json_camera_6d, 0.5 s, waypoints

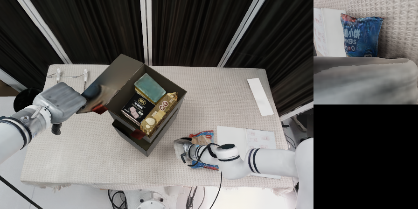R 165 198 810, 67 29 69, -75 24 62, 65, tips -22 88 124, -33 140 138, -31 81 79, -47 80 71, -69 77 75. L -243 41 524, -14 56 82, 46 -69 55, 85, tips 11 77 134, 24 148 145, 27 77 83, 41 81 70, 58 76 64. Camera 861, 2 -37 -93
{"right": {"position": [0.165, 0.198, 0.810], "rotation": [-0.013, 0.927, -0.376, -0.745, 0.242, 0.622], "gripper": 0.065, "thumb": [-0.022, 0.088, 0.124], "index": [-0.033, 0.140, 0.138], "middle": [-0.031, 0.081, 0.079], "ring": [-0.047, 0.080, 0.071], "little": [-0.069, 0.077, 0.075]}, "left": {"position": [-0.243, 0.041, 0.524], "rotation": [-0.875, -0.456, 0.164, 0.463, -0.691, 0.554], "gripper": 0.085, "thumb": [0.011, 0.077, 0.134], "index": [0.024, 0.148, 0.145], "middle": [0.027, 0.077, 0.083], "ring": [0.041, 0.081, 0.070], "little": [0.058, 0.076, 0.064]}}

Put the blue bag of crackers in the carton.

{"right": {"position": [0.165, 0.201, 0.818], "rotation": [-0.013, 0.926, -0.377, -0.745, 0.242, 0.622], "gripper": 0.062, "thumb": [-0.022, 0.088, 0.124], "index": [-0.033, 0.140, 0.138], "middle": [-0.031, 0.081, 0.079], "ring": [-0.047, 0.080, 0.071], "little": [-0.069, 0.077, 0.075]}, "left": {"position": [-0.244, 0.041, 0.524], "rotation": [-0.875, -0.456, 0.163, 0.464, -0.691, 0.554], "gripper": 0.082, "thumb": [0.011, 0.077, 0.135], "index": [0.024, 0.148, 0.145], "middle": [0.027, 0.077, 0.083], "ring": [0.041, 0.081, 0.070], "little": [0.058, 0.076, 0.064]}}
